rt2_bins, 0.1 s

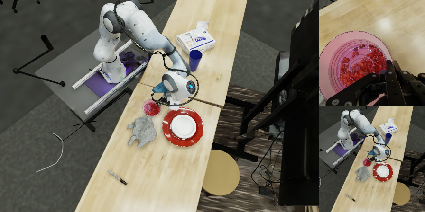R 451 -18 41, -50 -19 -84, -1 98 -22, 4. Camera 869 -465 1190, -30 34 -89, 74 67 0

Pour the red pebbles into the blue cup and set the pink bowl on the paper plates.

0 128 128 129 128 128 128 255
